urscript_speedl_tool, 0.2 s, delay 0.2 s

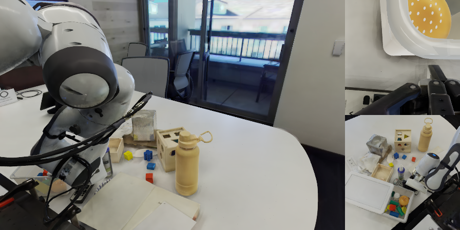R -395 622 653, -48 83 28, 2 -31 95, 0. Camera 648, 0 44 90, 100 1 0

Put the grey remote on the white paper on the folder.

speedl(in_tool([-0.016, -0.006, -0.011, 0.00, 0.00, 0.00]), a=5)
rq_move(255)
